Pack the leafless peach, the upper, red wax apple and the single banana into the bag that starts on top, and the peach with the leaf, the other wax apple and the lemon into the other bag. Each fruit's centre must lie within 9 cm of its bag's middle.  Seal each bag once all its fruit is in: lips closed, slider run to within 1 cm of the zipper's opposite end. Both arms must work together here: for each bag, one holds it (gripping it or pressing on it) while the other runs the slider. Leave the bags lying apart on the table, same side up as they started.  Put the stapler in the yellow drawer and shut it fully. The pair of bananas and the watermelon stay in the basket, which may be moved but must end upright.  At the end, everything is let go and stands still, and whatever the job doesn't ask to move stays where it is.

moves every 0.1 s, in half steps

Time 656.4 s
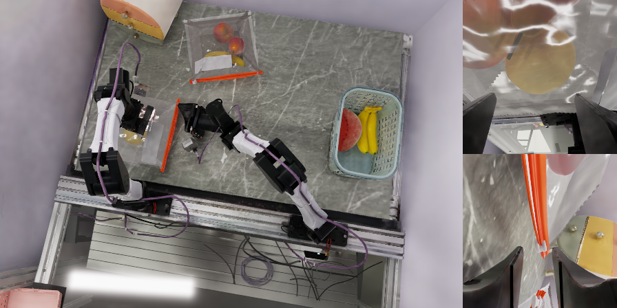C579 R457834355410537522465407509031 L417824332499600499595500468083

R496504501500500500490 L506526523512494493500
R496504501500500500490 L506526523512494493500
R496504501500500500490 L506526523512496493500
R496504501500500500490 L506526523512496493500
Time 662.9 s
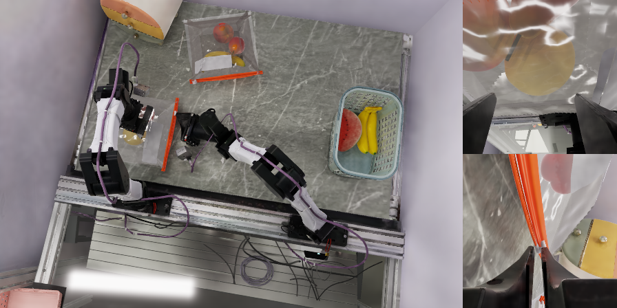C579 R454834347412540525462408514010 L416824332500600499595500469083

R491500429490494498500 L506524523512496493500
R491500435492494499500 L506524523512496493500
R492500437492494499500 L506522523512496493500
R491500435492494499500 L506522523512496493500
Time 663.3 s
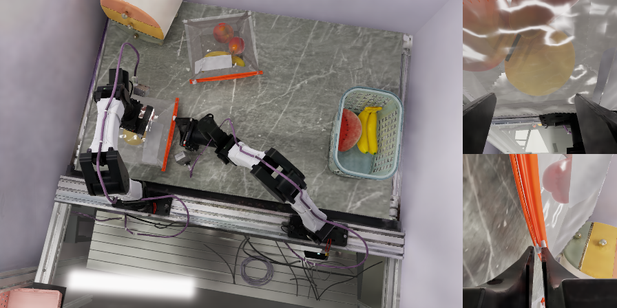C579 R453834343412541525462409514010 L416824332500600499595500469083

R492500439493494498500 L506522523512496493500
R492500442493494498500 L506524523512496493500
R492500442492494499500 L506524523512496493500
R490500441492494499500 L506524523512496493500
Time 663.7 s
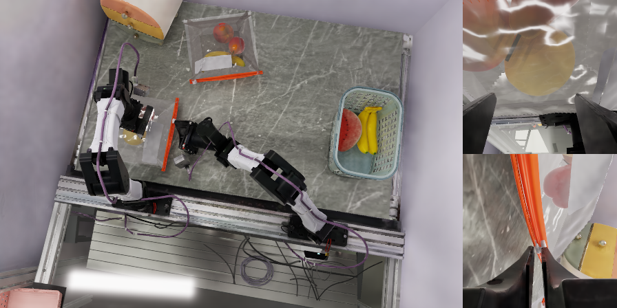C579 R453834341412541526462409515010 L416824332500600499595500469083

R491500438492492499500 L506522523512496493500
R490500441492492499500 L506522523512496493500
R491500445493492501500 L506522523512496493500
R492500449493492501500 L506522523512496493500
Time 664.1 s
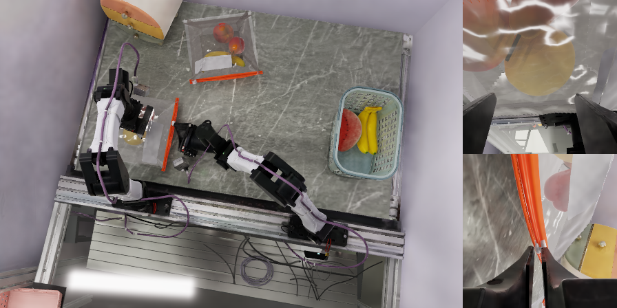C579 R452834339413541526462409515010 L416824332500600499595500469083

R492500452493492501500 L506522523512496493500
R493500454494492499500 L506524523512496493500
R493500454494492499500 L506522523512496493500
R493500454494490499500 L506522523512496493500
R493500454493490498500 L506522523512496493500
R492500455493490498500 L506524523512496493500
R493500454493490498500 L506524523512496493500
R492500455494490499500 L506522523512496493500
R493500454493490498500 L506522523512496493500
R493500454493490498500 L506522523512496493500
R493500454493490498500 L506522523512496493500
R500500500500500500500 L506522523512496493500
L506522523512496493500
L506522523512496493500
L506524523512496493500
R495498478499494498500 L506522523512496493500
R491498461497490500500 L506524523512496493500
R490500444496488498500 L506524523512496493500
R488500425496486498500 L506522523512496493500
R484500405496486498500 L506522523512496493500
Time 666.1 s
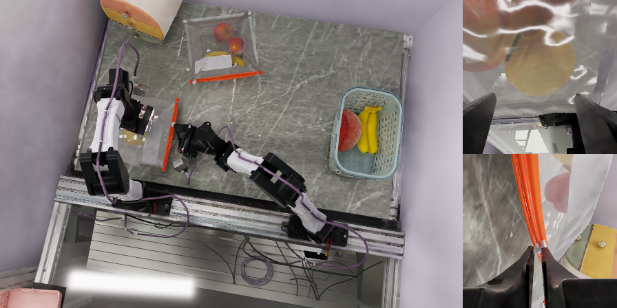C579 R452834337413541526462409515010 L416824332500600499595500469083

R481500389496486498500 L506522523512496493500
R482500386494488499500 L506524523512496493500
R480500387494488499500 L506522523512496493500
R480502387494488499500 L506522523512496493500
